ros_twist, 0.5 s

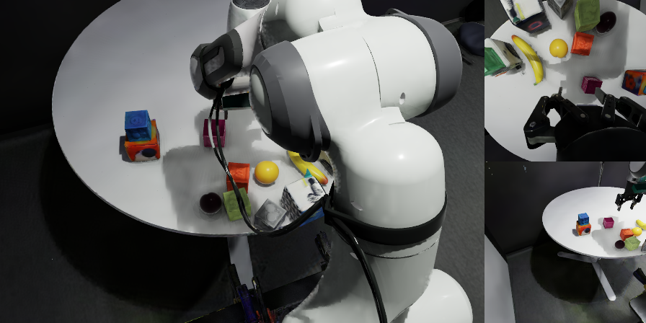R 582 -37 133, 2 3 -100, 27 96 3, 80. Camera -75 213 1025, 50 -19 -84, -35 -94 0

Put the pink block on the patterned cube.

twist: {linear: {x: 0.055, y: 0.090, z: -0.075}, angular: {x: 0.00, y: 0.01, z: -0.13}}
gripper: {position: 0.080}
